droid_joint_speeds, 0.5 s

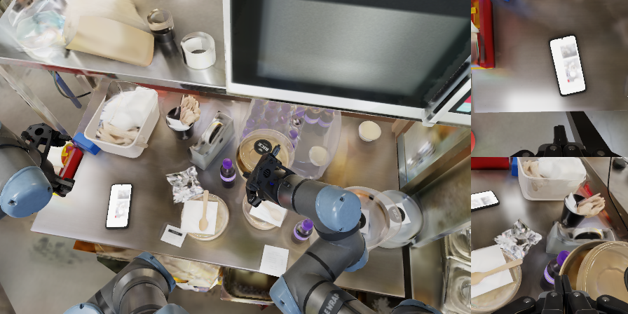R joints -38 -84 -137 -3 91 -21, 413 19 270, 42 59 -69, 90 -37 24, 4. L joints -36 -63 -125 -81 89 54, 290 470 275, 3 0 -100, 0 -100 0, 0. Camera 77 -6 1040, 45 8 -89, 17 -99 0

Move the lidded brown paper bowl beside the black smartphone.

[0.18, -0.41, 0.21, 0.12, 0.32, -0.35, 1.00, 0.00, 0.00, 0.00, 0.00, 0.00, 0.00, 1.00]
